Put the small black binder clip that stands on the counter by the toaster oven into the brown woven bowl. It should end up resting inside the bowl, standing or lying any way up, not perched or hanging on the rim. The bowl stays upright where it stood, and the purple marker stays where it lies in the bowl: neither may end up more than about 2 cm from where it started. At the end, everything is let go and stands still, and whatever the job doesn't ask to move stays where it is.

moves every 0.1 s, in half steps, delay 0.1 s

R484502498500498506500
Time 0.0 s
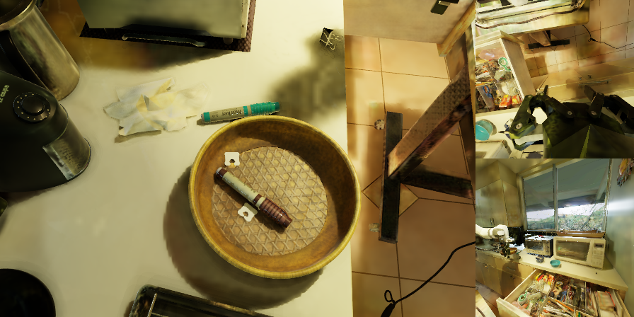C563 R590605384508599507467509406088e695492394

R466504497501494511500
R438508493501490521500
R417512492503486528500
R417512492503484526500
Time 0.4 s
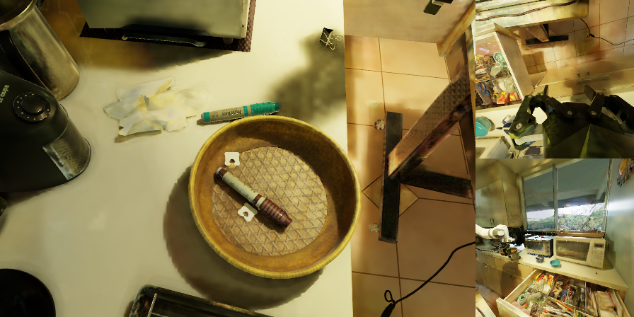C563 R585605383501600506467506406088e694492394

R413514493503484528500
R407514493505482528500
R402512494504482530500
R408512496505482528500
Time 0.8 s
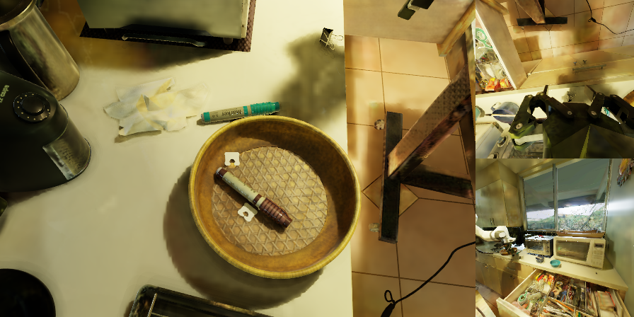C563 R571606381484598507475502403088e688491394

R416512496504486524500
R428508497503488519500
R437506497502490517500
R445502497502494515500
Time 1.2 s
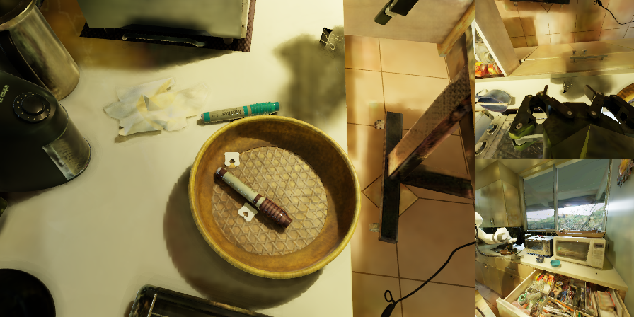C563 R562608380473596506481501402088e682492395

R455500498501496511500
R461498498502496509500
R466496497502498509500
R466496497502498509500
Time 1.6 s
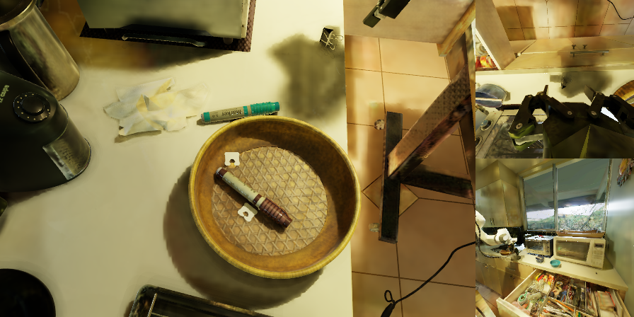C563 R557609380468595505483500401088e679492396

R466498497502498509500
R465498499502498509500
R469498500500498506500
R475498499
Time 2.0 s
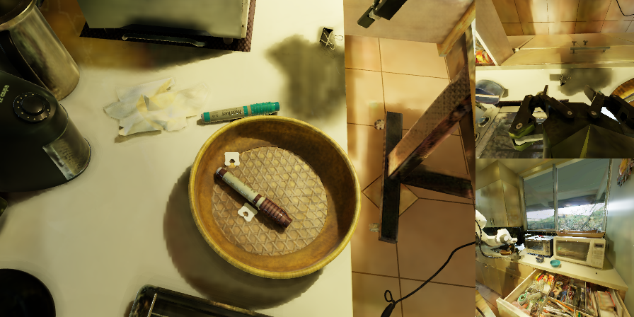C563 R554609380465593505485500401088e677492396

R480498499
R482496499
R484496500
R485496500
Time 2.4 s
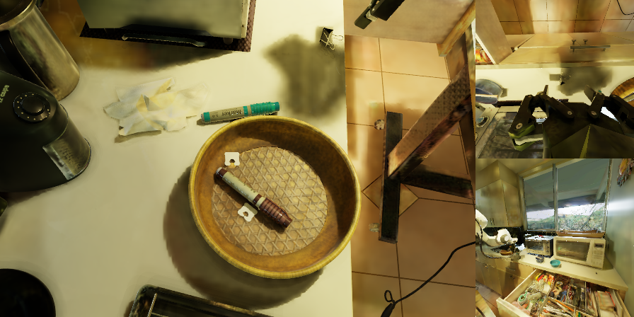C563 R553609379464593505485500401088e676492396

R487496501
R492498500
R494500500
hold
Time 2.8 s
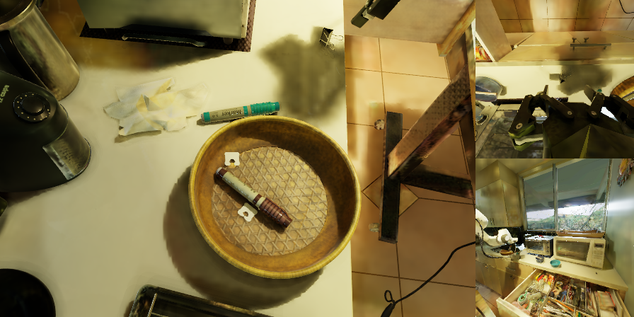C563 R552609380463593505486500401088e675493396

hold
hold
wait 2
R501510496500506500500
R500522492500510500500
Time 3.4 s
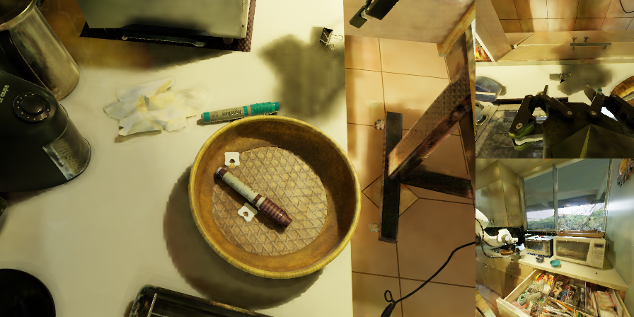C563 R551609380463593505485500401088e674493396

R495546486500516500500
R492560483500518500500
R490558485498516499500
R486554490498512499500
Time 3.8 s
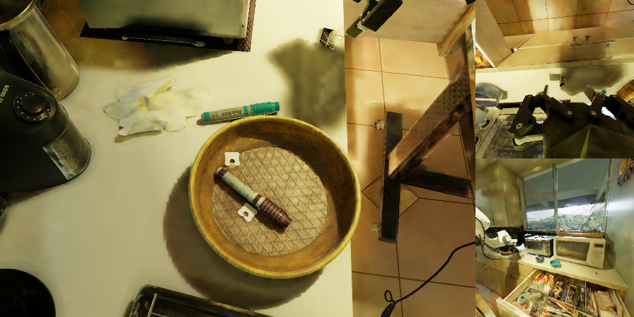C563 R552615378464593510477501403088e670494397

R483544495498510499500
R482536497498508499500
R484530498498506499500
R488522499
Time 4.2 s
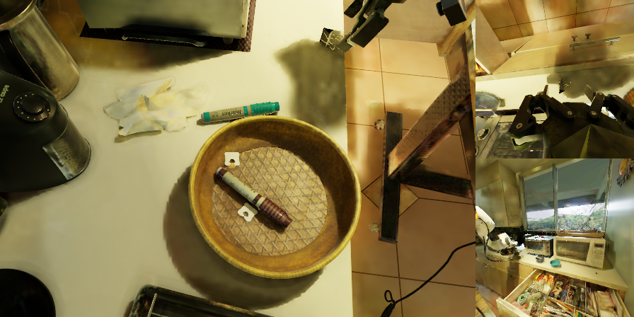C563 R550621377464593511473500404088e664495399

R489520501
R491518504
R490520506
R490520506
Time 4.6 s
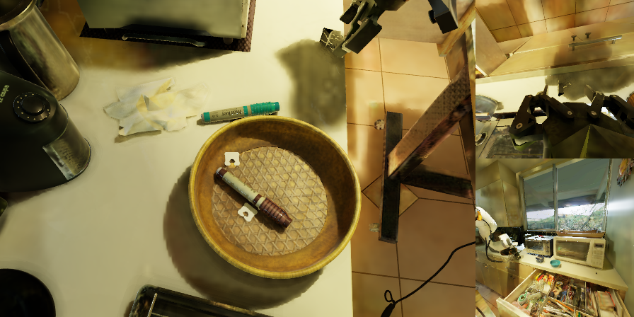C563 R549624377464593510472500404088e660497400

R492516506500502500500
R492512506
R495506505
R497502503
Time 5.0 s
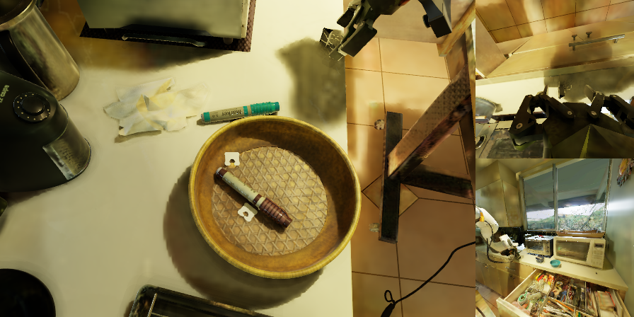C563 R548626377465593511471500404088e658497401

R497502503
R499500504
hold
hold
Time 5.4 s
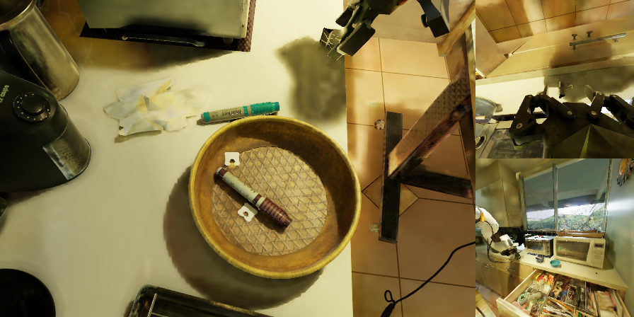C563 R548626377464593511471500404088e658498401

hold
hold
hold
hold
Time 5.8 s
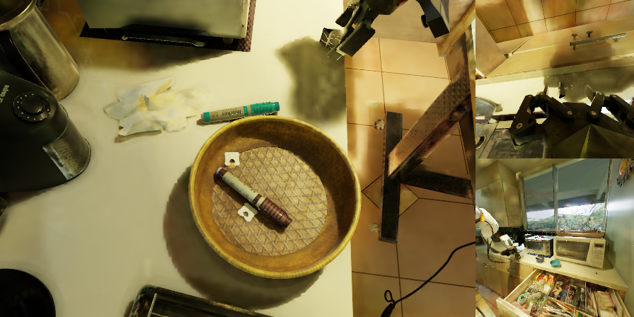C563 R548626377464593511471500404088e658498401

hold
hold
R500500500500500500460
R500500500500500500460
R500500500500500500460
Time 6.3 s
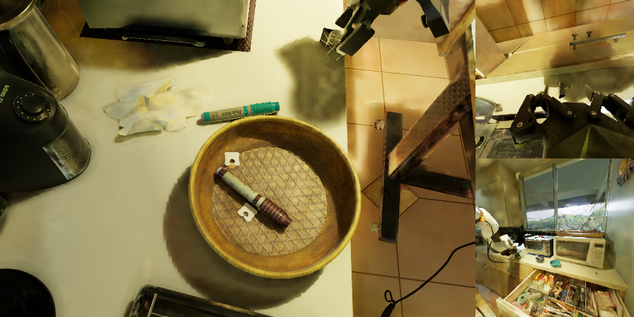C563 R548626377464593511471500404076e658498401

R500500500500500500460
R500500500500500500460
R500500500500500500460
R500500500500500500460
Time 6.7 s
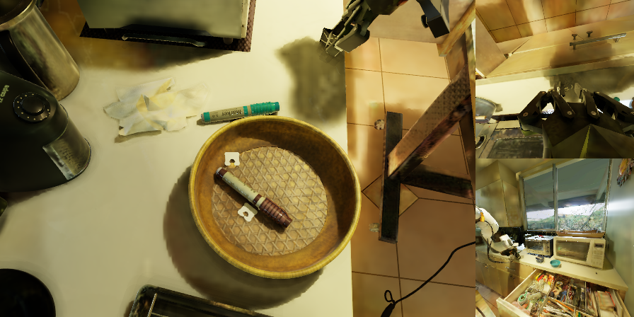C563 R548626377464593511471500404039e658498401

R500500500500500500461
R500500500500500500468
R500500500500500500468
R500500500500500500468
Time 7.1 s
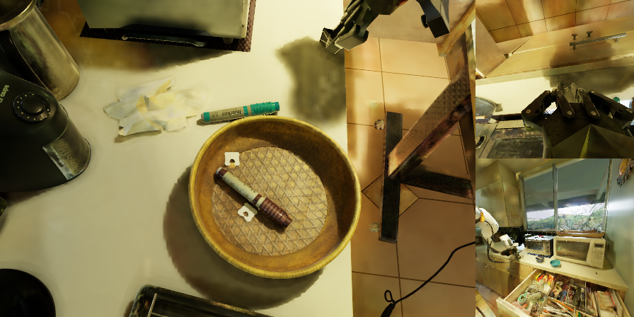C563 R548626377464593511471500404032e658497400

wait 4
R501484496
R504466493500496500490
R503430480500490500490
R507396467500486500490
R503376443502478501490
R503370428504472499490
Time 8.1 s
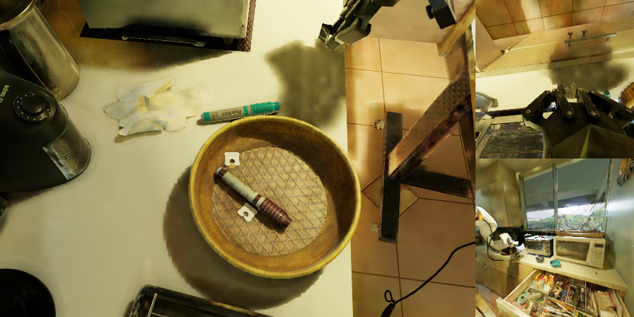C563 R545616372462592506477497403032e662496399

R500398417507468498490
R495428414505468495490
R490454414504468493490
R481478416502470492490
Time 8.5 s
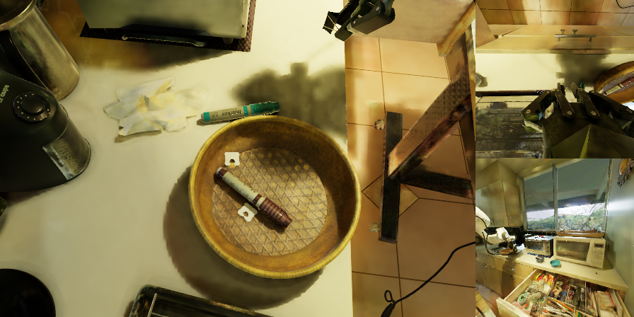C563 R543602359459591502492499400032e667494396

R474492412502470492490
R468502406500468492490
R475508431501476490490
R471508432502476492490
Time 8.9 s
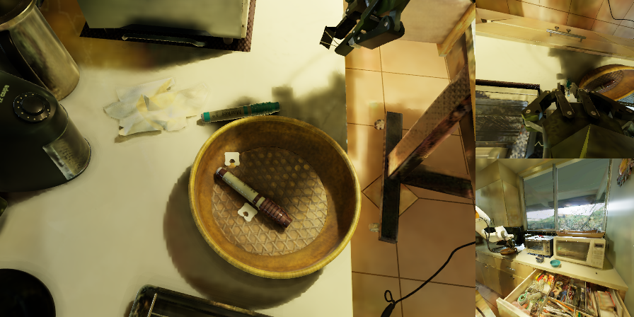C563 R539600349459591498505499400032e664496395

R470506428502474492490
R465504416504470493490
R475504433504478493490
R471504430504476495490
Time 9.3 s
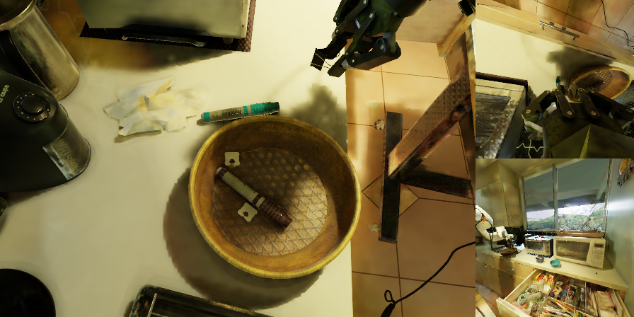C563 R535600338461592493516499401032e657498395

R468504427504474495490
R463502415504470495490
R472502434504476495490
R469506429502476494490
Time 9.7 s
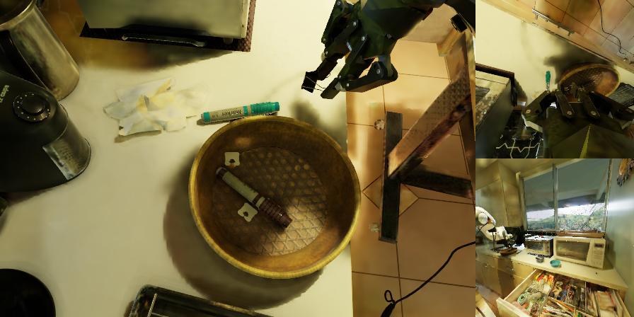C563 R531600328462592489527500404032e650502394

R466508427504474495490
R462510417504472495490
R471508432504478495490
R472514434501480496490
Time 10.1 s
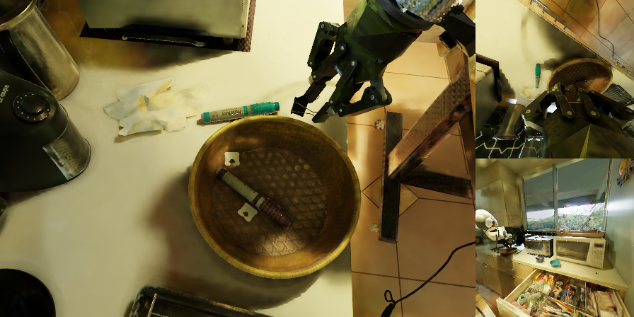C563 R526601318464592485538500407032e643507392

R476518444503482497490
R477518448503482497490
R482518452504484495490
R484514458504486495490
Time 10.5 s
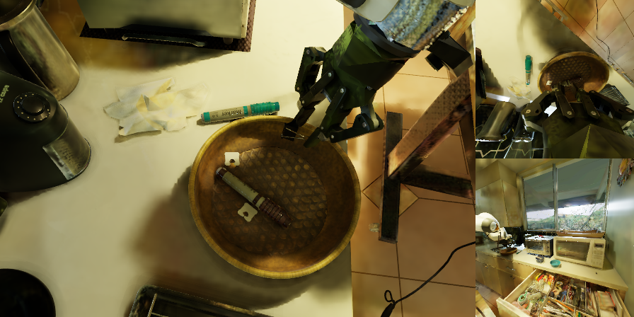C563 R523604309465592482545500411032e636512390

R488510468503488497490
R490508475503490497490
R493508479503490497490
R495508480503492497490
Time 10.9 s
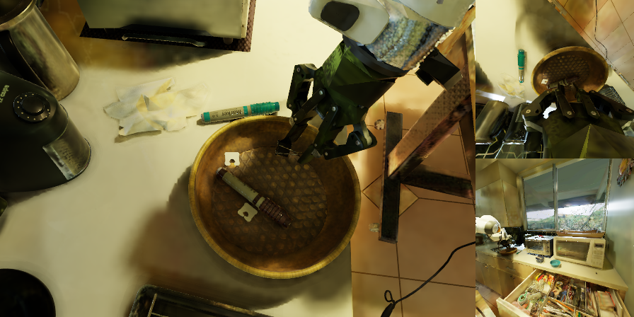C563 R521606305466592481548499413032e633516389

R495508480503492497490
R495508480503492497490
R496508482503492497490
R499504487503494497490
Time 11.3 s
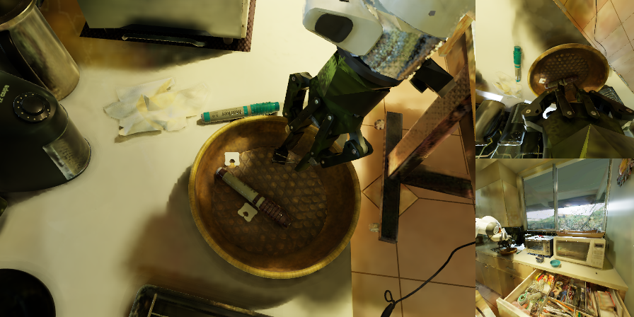C563 R520607303467592480550499413032e631517388

R500502492505496497490
R502498494505496497490
R503496497505496497490
R503496497
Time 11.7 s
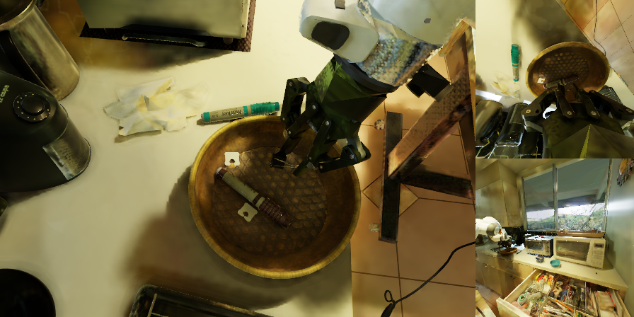C563 R519608302467592479551499414032e630518387

R502498499
R503498497
hold
hold
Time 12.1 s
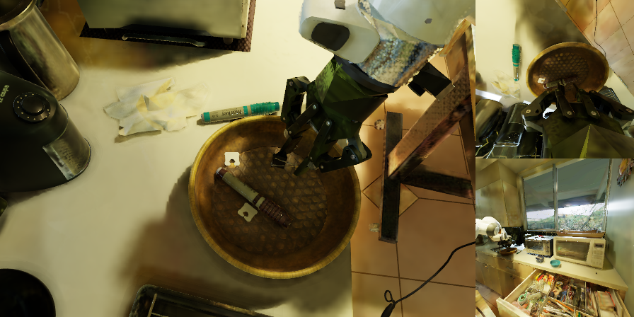C563 R520607302468593481552500414032e630518387

hold
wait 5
R499518502
R499538502
R499556502
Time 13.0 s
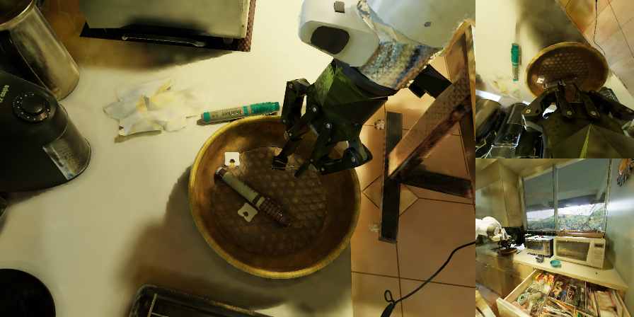C563 R520608302469593481552500415032e630519387

R499564502
R496560501
R494550500
R496534501496502505490
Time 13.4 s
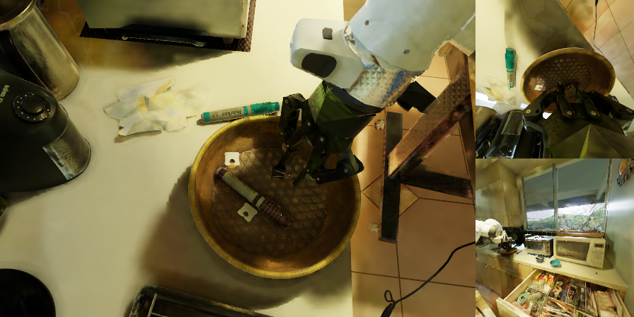C563 R520617302471594481553500415032e627522387

R496524499496504505490
R498518499498504506490
R498518501498504506490
R498520501498504506490
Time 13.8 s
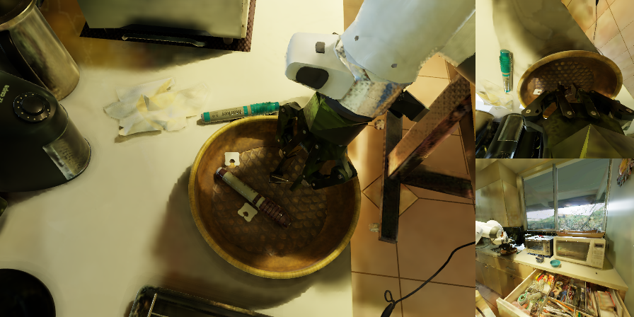C563 R520621302471594481554499416032e626524386

R498522501498504506490
R498524501498504506490
R500518500498506506490
R500512500498506506490
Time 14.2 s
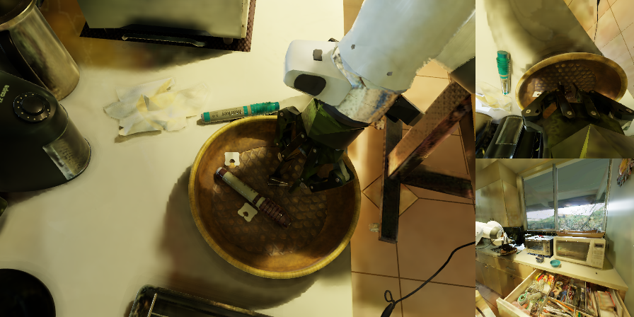C563 R520623302471594481554499416032e625525386

R500506500496506505490
R499502502496504505490
R499500504498504506490
R501502504
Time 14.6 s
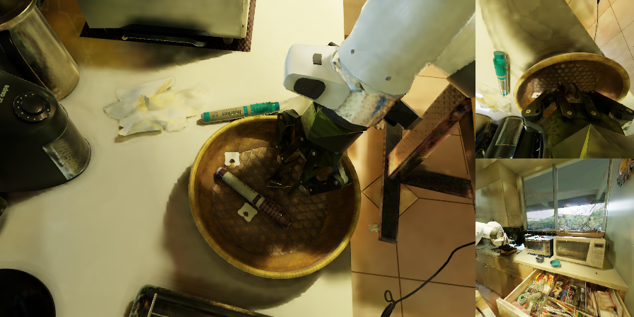C563 R520624302470593480553499415032e625526386

R505500504
R507500504
R509498506
R506498508
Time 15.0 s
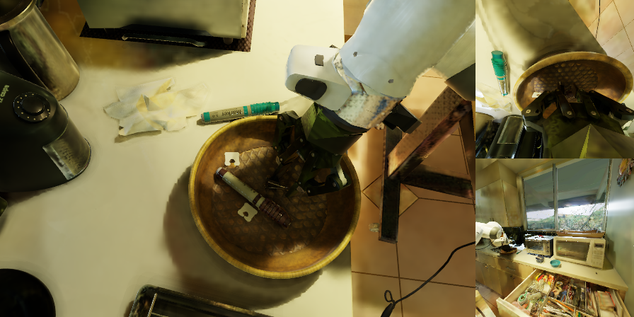C563 R519625301468593480552500415032e625525385

R505498505
R503498505
hold
hold
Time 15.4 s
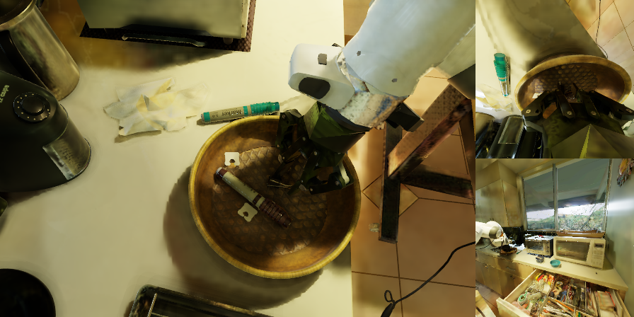C563 R520625302468593481552500415032e626525385

R500498500498500499518
R498498499498500499518
R498498499498500499518
R498498499498500499511
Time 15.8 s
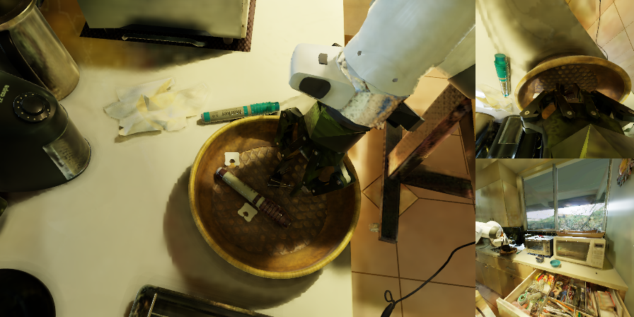C563 R520625302468593481552500415048e626524385

hold
hold
hold
R501498496
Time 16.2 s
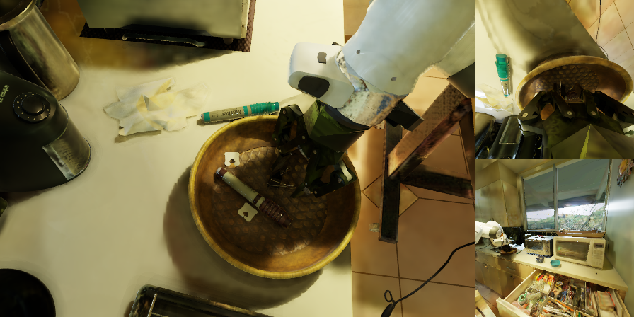C563 R520625303468593481552500415050e626524385

R501498496
R502498494
R501498496
hold
R506484502
R513468506
R525434515500500500539
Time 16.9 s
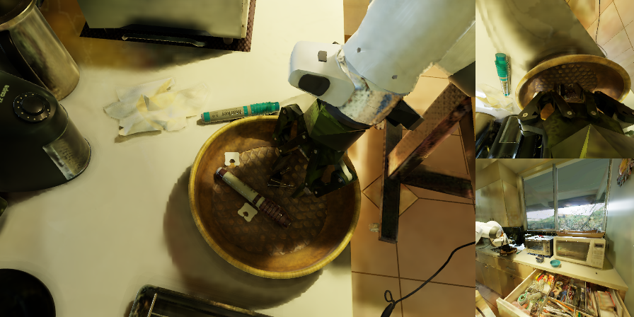C563 R520623302468593480552499414050e627523386

R537404523502500499539
R549382532504498499535
R557374541507498498527
R555394540507498498518
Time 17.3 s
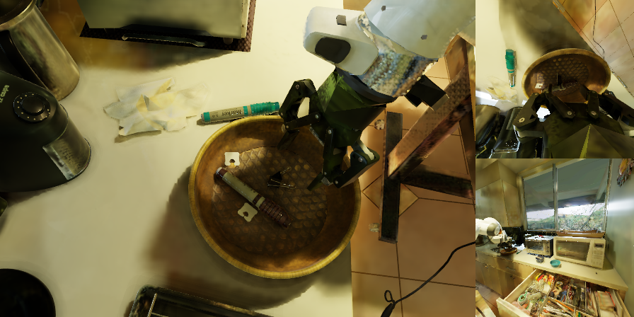C563 R522610303467592478551497414075e631517388

R550420538509498496509
R535460530507498496500
R525488521507496496500
R515504514505496495500
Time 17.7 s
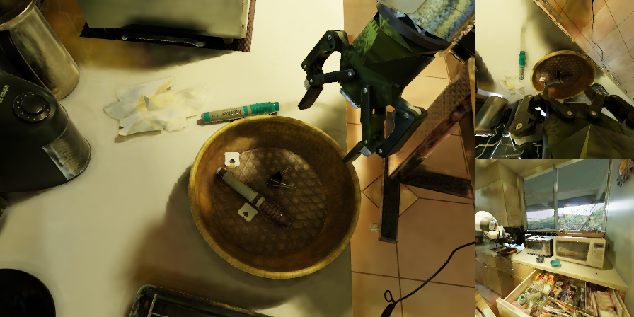C563 R528597306466592479551499414089e640509391

R509508511505496495500
R506506510
R504502507
R503500505
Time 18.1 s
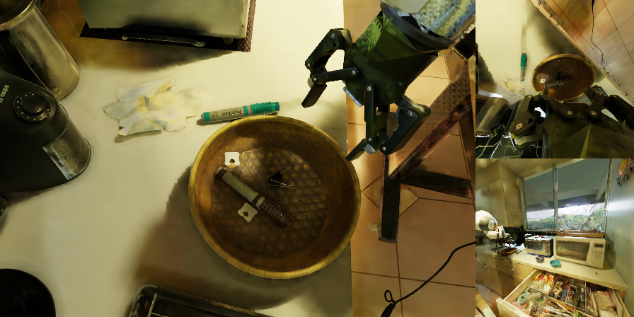C563 R529598307467592480552500414089e640508391

hold
R500496500
R498494499
R496494499
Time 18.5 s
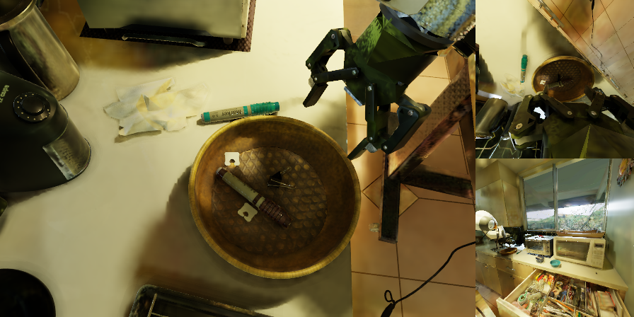C563 R529598308469593481553500415089e641508391

R496496499
R496498499
hold
hold
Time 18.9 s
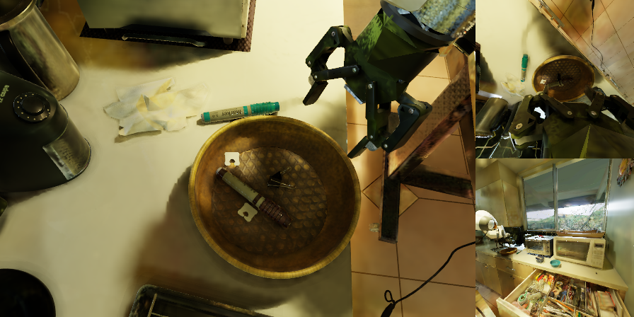C563 R529598308468593481552500415089e641508391

hold
hold
hold
hold
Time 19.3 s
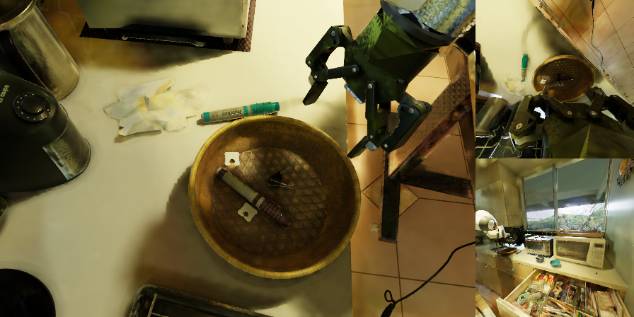C563 R529597308468593481552500415089e641508391

hold
hold
hold
hold
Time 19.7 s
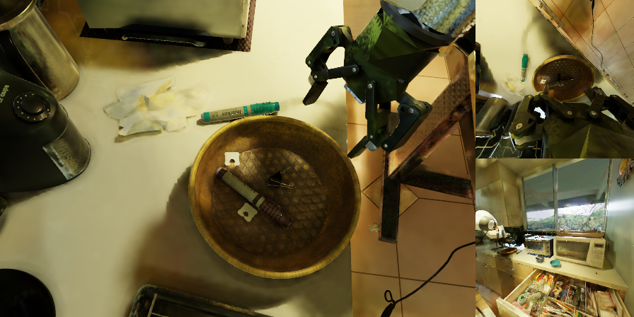C563 R529597308468593481552500415089e641508391

hold
hold
hold
hold
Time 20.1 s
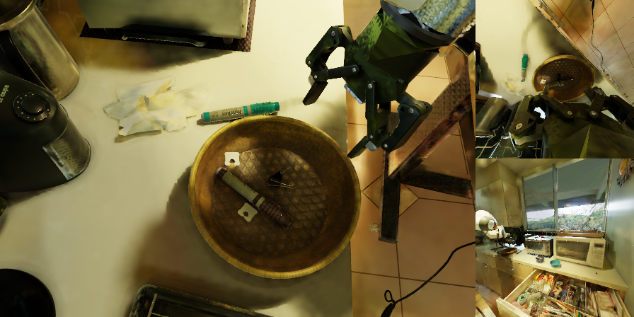C563 R529597308468593481552500415089e641508391

done
